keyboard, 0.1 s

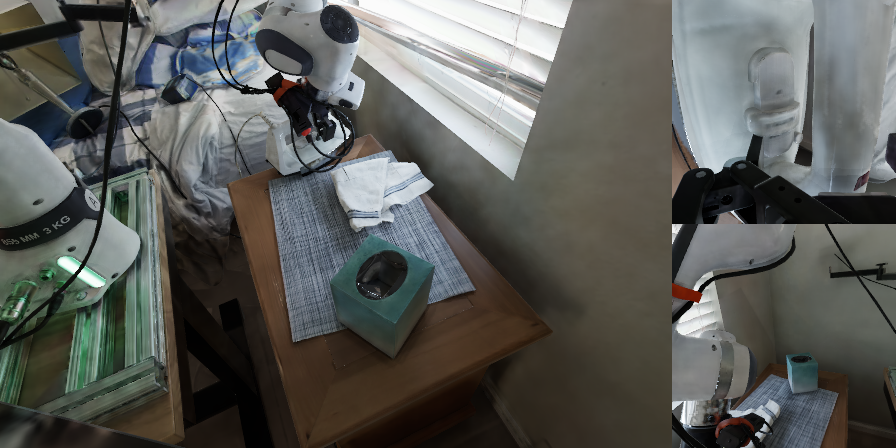R -127 469 790, -32 81 50, -43 -59 68, 87. Camera 552, -9 73 67, 99 13 0

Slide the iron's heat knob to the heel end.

> a1 s1 x1
